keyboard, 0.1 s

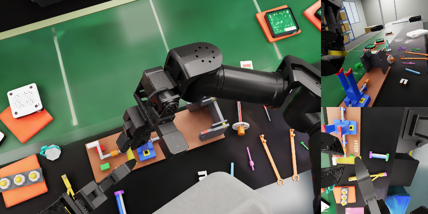R -83 883 155, -33 88 -33, -83 -44 -35, 21. L -76 890 117, 66 40 63, -43 89 -11, 10. Camera 1142, 0 96 29, 100 0 0

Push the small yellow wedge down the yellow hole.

L> a1 f2 x10
